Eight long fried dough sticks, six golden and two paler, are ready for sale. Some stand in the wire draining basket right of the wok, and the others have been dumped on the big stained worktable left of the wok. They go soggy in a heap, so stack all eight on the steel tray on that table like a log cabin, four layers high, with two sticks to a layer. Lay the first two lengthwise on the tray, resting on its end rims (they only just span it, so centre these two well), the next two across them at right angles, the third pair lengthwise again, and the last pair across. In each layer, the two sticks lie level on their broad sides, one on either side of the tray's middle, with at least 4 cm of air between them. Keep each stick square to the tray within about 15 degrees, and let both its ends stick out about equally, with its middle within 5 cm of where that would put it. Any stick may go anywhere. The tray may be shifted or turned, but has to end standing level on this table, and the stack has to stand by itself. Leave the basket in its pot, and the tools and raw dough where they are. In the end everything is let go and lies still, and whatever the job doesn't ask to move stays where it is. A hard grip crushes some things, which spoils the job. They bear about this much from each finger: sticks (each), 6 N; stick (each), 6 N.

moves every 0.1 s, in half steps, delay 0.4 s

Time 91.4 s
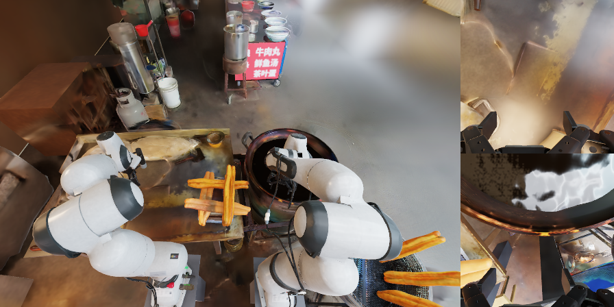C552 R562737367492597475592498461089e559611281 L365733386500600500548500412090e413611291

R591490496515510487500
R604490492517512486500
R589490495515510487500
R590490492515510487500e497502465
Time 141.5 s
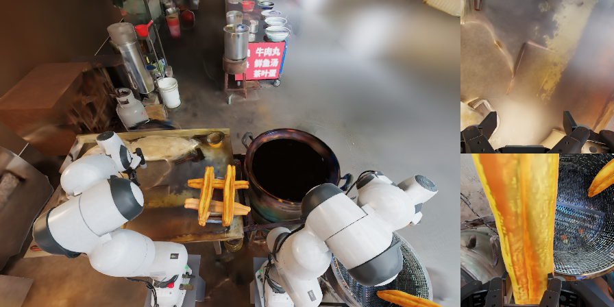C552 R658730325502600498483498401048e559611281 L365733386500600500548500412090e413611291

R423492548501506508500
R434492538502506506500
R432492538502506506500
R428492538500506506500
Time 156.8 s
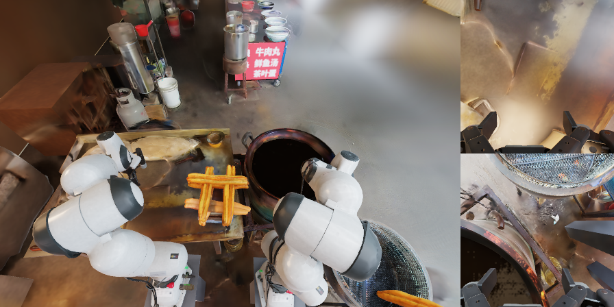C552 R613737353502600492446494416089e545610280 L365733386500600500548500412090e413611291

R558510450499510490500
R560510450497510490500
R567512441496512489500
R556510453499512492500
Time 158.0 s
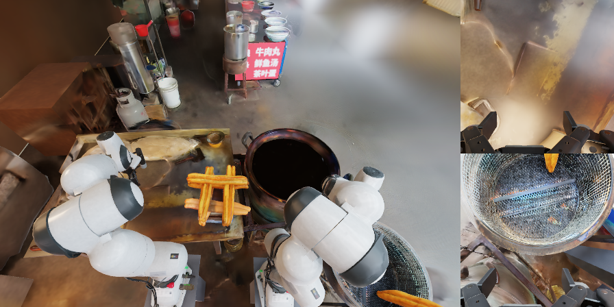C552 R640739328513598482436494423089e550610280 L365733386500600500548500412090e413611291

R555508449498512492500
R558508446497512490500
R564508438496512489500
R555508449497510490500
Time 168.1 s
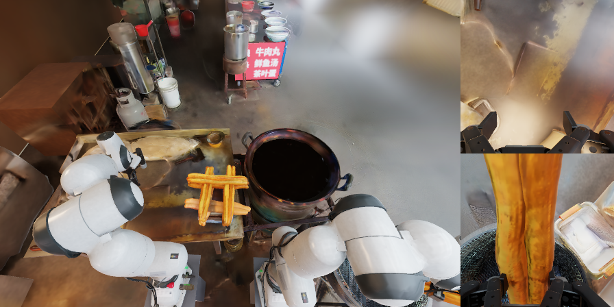C552 R692732258525594475435497424052e572614274 L365733386500600500548500412090e413611291

hold
hold
R504504501
R506502500
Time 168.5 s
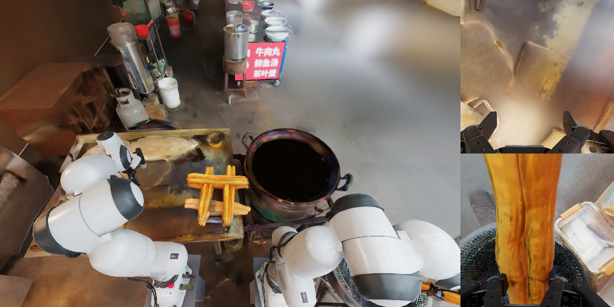C552 R691730259526594476436498423052e570613274 L365733386500600500548500412090e413611291

R506502500
R504502501
R504502501
R504502499
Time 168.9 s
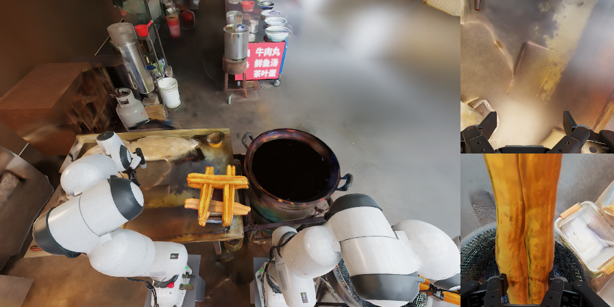C552 R691730259526594477436499423052e569613274 L365733386500600500548500412090e413611291

R504502499
R504502499
R490502520503498503500
R475502541504496507500
R460502565506494511500
R443498579507492515500
R436494581507494515500
R429486581507492515500
R424484579507492515500
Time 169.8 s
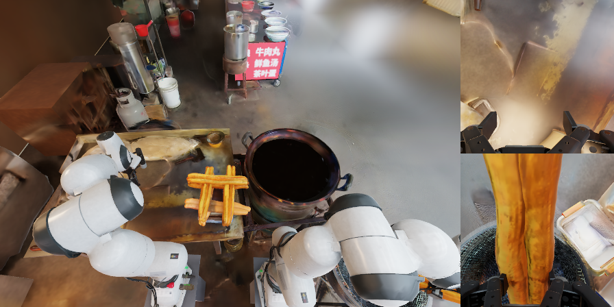C552 R690730261526594479437500422052e569613274 L365733386500600500548500412090e413611291

R422484579507492515500
R435486560504494511500
R435486560504494513500
R432488564504494513500
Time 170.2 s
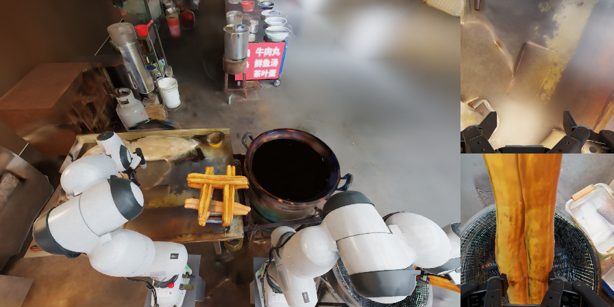C552 R685731274521596484440499420052e566612276 L365733386500600500548500412090e413611291

R429488573507494515500
R439488559504494511500
R436488562504494513500
R432488564506494513500
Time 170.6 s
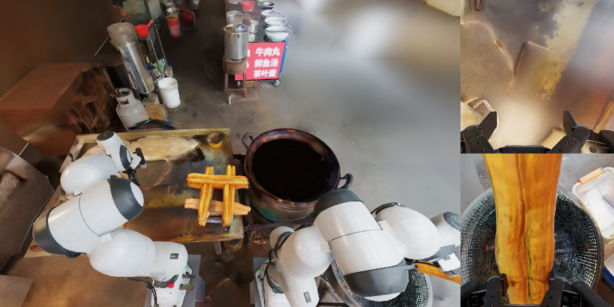C552 R677731284516598487443498418052e562611277 L365733386500600500548500412090e413611291

R426488572507494515500
R438486555504494511500
R434486557504494511500
R430486558504494513500
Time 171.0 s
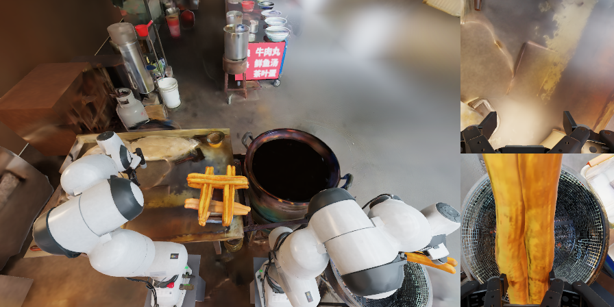C552 R670731295510599491446498416052e559611277 L365733386500600500548500412090e413611291

R422488565507494515500
R432488551506494511500
R430486551504494511500
R424486551504494511500
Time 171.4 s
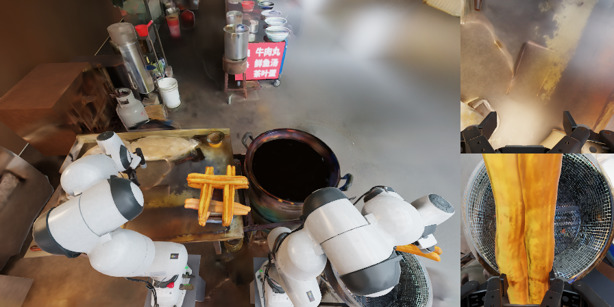C552 R663730305505600494449498414052e557611278 L365733386500600500548500412090e413611291

R416486560504492513500
R429486548503494510500
R425486547503494510500
R420486546506494511500
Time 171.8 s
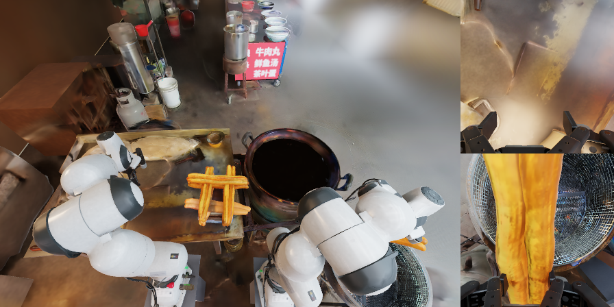C552 R655730314500600498451498413052e555610278 L365733386500600500548500412090e413611291

R411488551506494513500
R424488539503496510500
R422486537503494510500
R416486539503496510500
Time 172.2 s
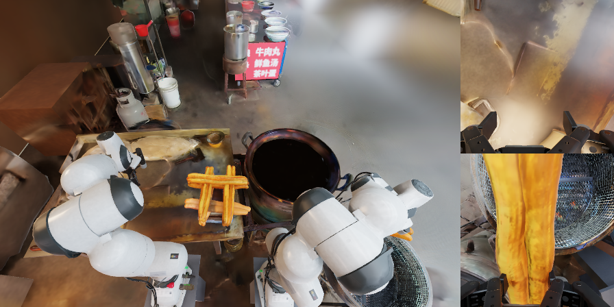C552 R647730323495600500455498411052e552610278 L365733386500600500548500412090e413611291

R407486544504494511500
R420486534503496510500
R416486533501496510500
R412486532501496510500
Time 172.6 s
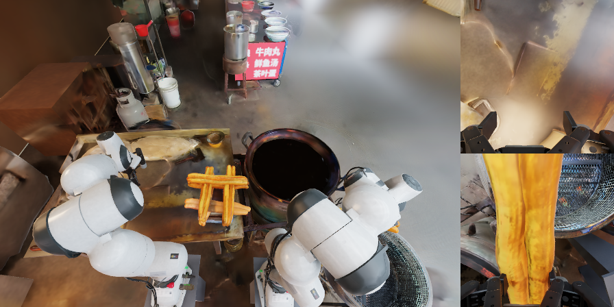C552 R637730331490599503458498409052e549610277 L365733386500600500548500412090e413611291

R403488537503496510500
R419488528502498508500
R414488525500498506500
R409486525501498508500
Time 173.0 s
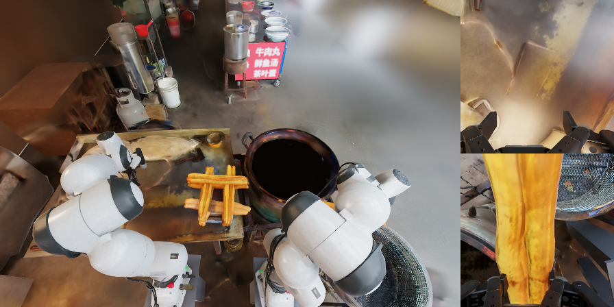C552 R627730338485599505462499408052e546610277 L365733386500600500548500412090e413611291

R400486528501498508500
R414486521500500506500
R411486518500500506500
R407486517501500508500
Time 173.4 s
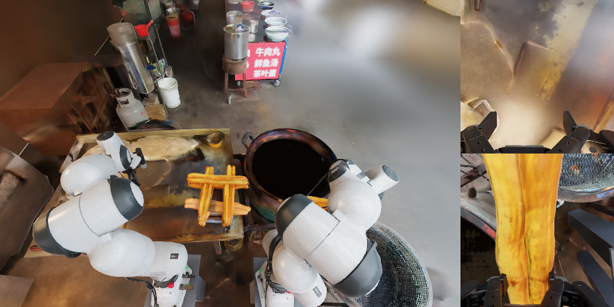C552 R616730344480598506466499406052e543610275 L365733386500600500548500412090e413611291

R397486518501500508500
R414486513498500507500
R411486509497500505500
R406486509500500506500
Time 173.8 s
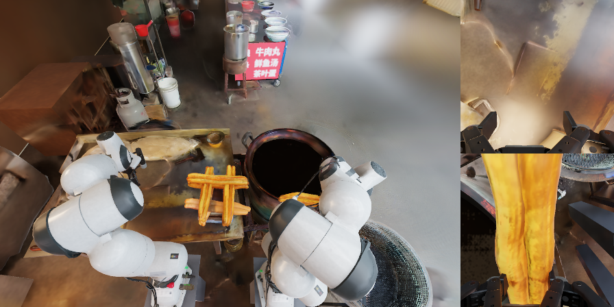C552 R605730350477597508469500405052e540611273 L365733386500600500548500412090e413611291

R397486512500500506500
R411486505
R409486504497500505500
R404486501499500504500
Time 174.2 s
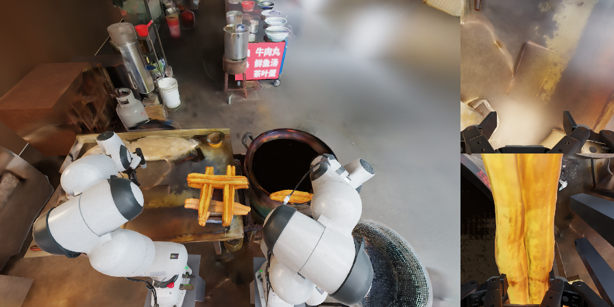C552 R594730354473596508472500404052e537611271 L365733386500600500548500412090e413611291

R396488504500500506500
R413488498
R410488495497500503500
R406486494499500503500
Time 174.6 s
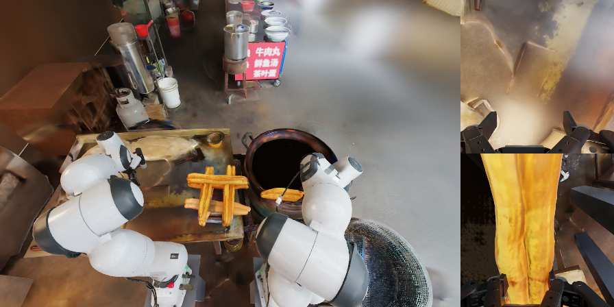C552 R582730357470595508474500403052e534612268 L365733386500600500548500412090e413611291

R396486495499500504500
R412486492
R410486489499500503500
R408488489499500503500
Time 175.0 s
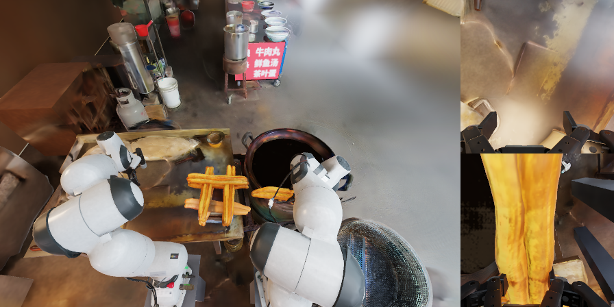C552 R570730359467594508477500403052e531613264 L365733386500600500548500412090e413611291

R398488488497500503500
R414488487
R412488488499500503500
R408488489499500503500
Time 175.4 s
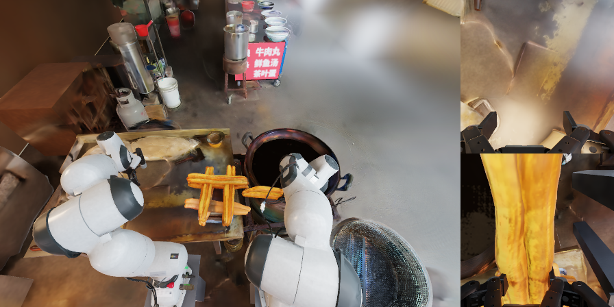C552 R557730360465593508479501402052e528614260 L365733386500600500548500412090e413611291

R400488488499498503500
R419488488
R417488489500500500500
R413488490501502502500
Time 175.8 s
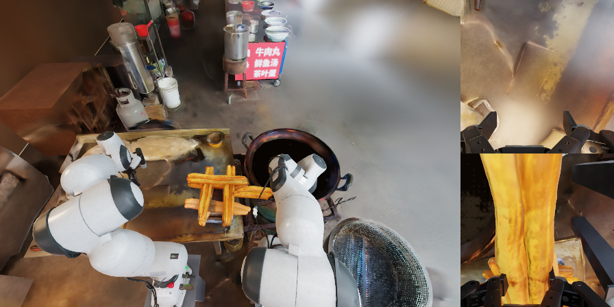C552 R545730361463593507482500402052e527615256 L365733386500600500548500412090e413611291

R405490490501500502500
R422492491
R420492492500502500500
R416492493501502502500
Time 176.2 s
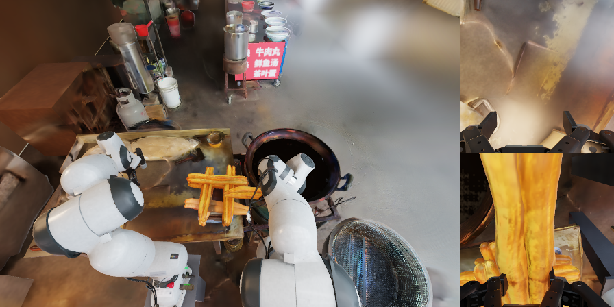C552 R532730361461592505485499401052e526616253 L365733386500600500548500412090e413611291

R406490494501500502500
R423490495e493512473
R419490496500500500500e495510478
R414488500501500502500
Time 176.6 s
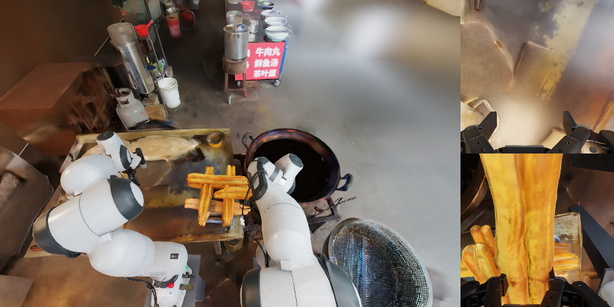C552 R520730360460591504487499401052e526617251 L365733386500600500548500412090e413611291

R402486502
R416486501501500502500
R410492501499500503500
R406498502499500504500
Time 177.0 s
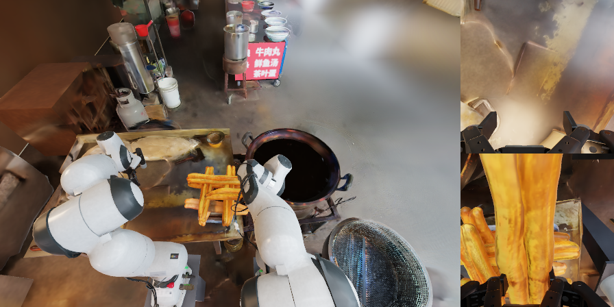C552 R509731360459591504489500401052e526618250 L365733386500600500548500412090e413611291

R394504504498498507500
R409504504495498506500
R409518504494498506500
R409528506494500508500
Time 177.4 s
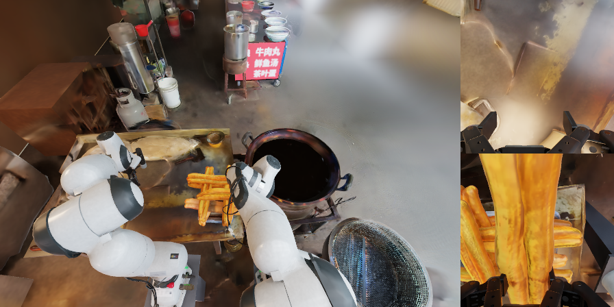C552 R498730360459591505491502400052e525618249 L365733386500600500548500412090e413611291

R403540506494500508500
R417534503494500508500
R435540502494500506500
R453542502494500506500
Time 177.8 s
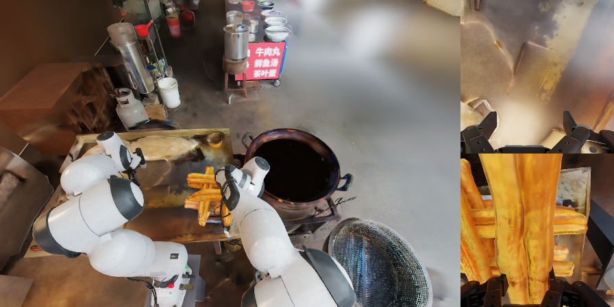C552 R487733360458591505494503400052e526617252 L365733386500600500548500412090e413611291

R463544503495500506500
R467542502496500508500
R470534503496498508500
R474526504496498508500
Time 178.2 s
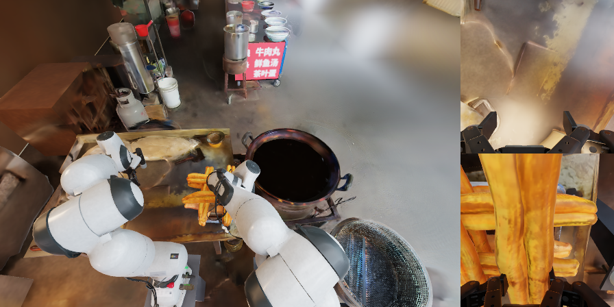C552 R478740361457590505494502400052e527614261 L365733386500600500548500412090e413611291

R475520506497498505500
R477514507
R477512505
R478512505
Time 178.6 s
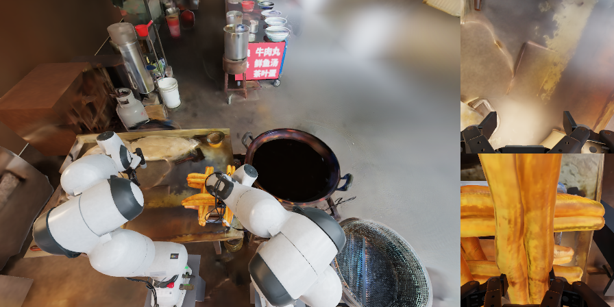C552 R477747360457590504494501400052e529612270 L365733386500600500548500412090e413611291

R478514505
R478508505497500505500
R478504505497500505500
R478498505498500507500
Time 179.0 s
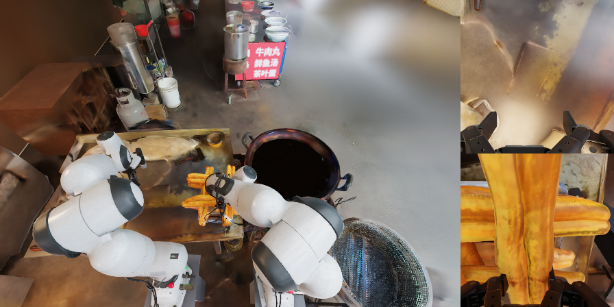C552 R476750360457590504494501400052e531612276 L365733386500600500548500412090e413611291

R481496506
R481494506
R481494506
R482496504
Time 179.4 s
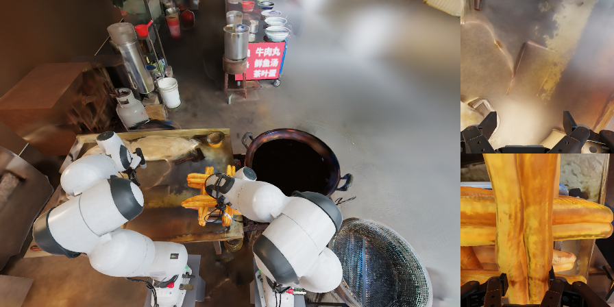C552 R476752360457590503494501400052e532612279 L365733386500600500548500412090e413611291

R488498502
R493500498
hold
hold
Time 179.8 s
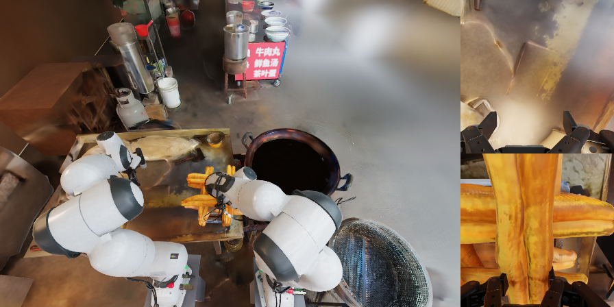C552 R475752361456589504494501400052e532612280 L365733386500600500548500412090e413611291

hold
hold
R502498499499500498537
R502498499499500498537
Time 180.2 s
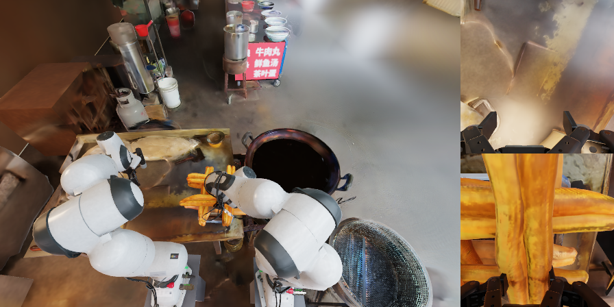C552 R474752361454589503494500400052e533612282 L365733386500600500548500412090e413611291

R502498499499500498536
R502500499499500498523
R502500499499500498510
hold
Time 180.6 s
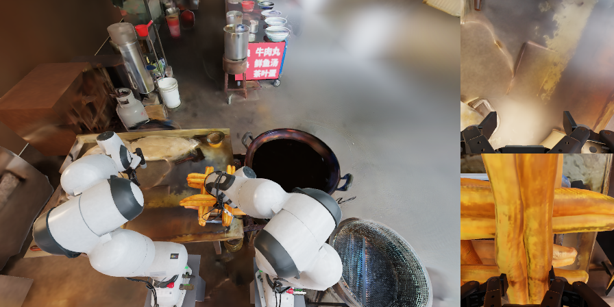C552 R474752361454589503494500400059e533612282 L365733386500600500548500412090e413611291

hold
hold
hold
hold
